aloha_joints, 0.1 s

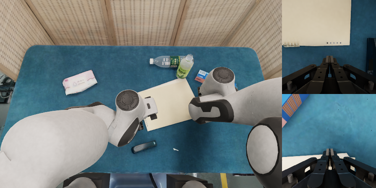R joints -4 14 -5 -148 -22 165 39, 442 -316 39, 4 -13 -99, -95 -32 1, 1. L joints -12 4 -23 -158 -9 168 1, 334 8 73, 5 -10 -99, -95 -30 -2, 1. Camera 153 6 883, 36 -1 -93, 3 -100 2
[-0.209, 0.067, -0.408, -2.764, -0.151, 2.927, 0.009, 0.02, -0.063, 0.250, -0.085, -2.589, -0.386, 2.875, 0.685, 0.02]

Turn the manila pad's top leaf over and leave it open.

[-0.268, 0.218, -0.330, -2.721, -0.037, 3.028, -0.091, 0.00, -0.048, 0.270, -0.102, -2.579, -0.417, 2.890, 0.717, 0.01]
